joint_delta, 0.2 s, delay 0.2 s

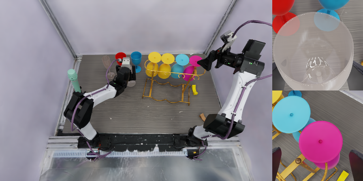R joints -28 83 105 -61 -59 -33, 340 -332 405, 75 58 -33, 60 -80 -5, 87. L joints -35 96 59 14 -25 -14, 432 84 172, 92 -12 -37, -11 -99 6, 70. Camera -162 11 973, 49 2 -87, -1 -100 -3

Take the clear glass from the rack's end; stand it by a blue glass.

R479533541398477331501 L501599535611476559485
